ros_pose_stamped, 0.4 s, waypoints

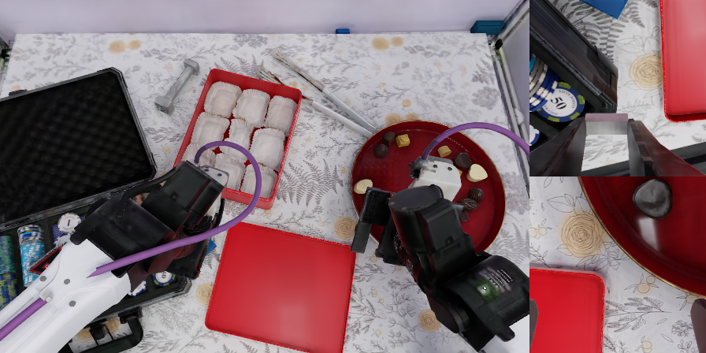R 276 -208 125, 61 -4 -79, -18 -98 -10, 88. L 245 117 116, 20 -8 -98, -38 -93 0, 23. Camera 146 -1 755, 34 -2 -94, -3 -100 1
right_pose: {position: {x: 0.2763, y: -0.2077, z: 0.1252}, orientation: {x: -0.941, y: 0.103, z: -0.322, w: 0.016}}
right_gripper: {position: 0.0878}
left_pose: {position: {x: 0.2447, y: 0.1168, z: 0.1160}, orientation: {x: 0.976, y: -0.190, z: 0.107, w: 0.022}}
left_gripper: {position: 0.0226}

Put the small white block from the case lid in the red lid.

right_pose: {position: {x: 0.2764, y: -0.2077, z: 0.1253}, orientation: {x: -0.941, y: 0.103, z: -0.322, w: 0.016}}
left_pose: {position: {x: 0.2353, y: 0.0504, z: 0.0985}, orientation: {x: 0.987, y: -0.094, z: 0.126, w: 0.014}}
left_gripper: {position: 0.0120}
